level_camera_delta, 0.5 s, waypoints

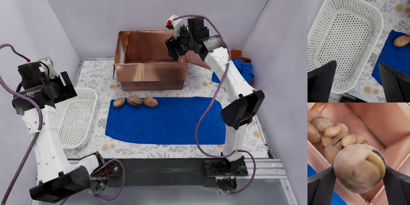R 86 536 628, -54 50 68, 67 -23 70, 67. L -389 549 374, -29 68 68, 92 0 39, 69. Camera 852, -2 86 51, 100 2 0

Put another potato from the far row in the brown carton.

R485507544500510523459 L500500500500501500501
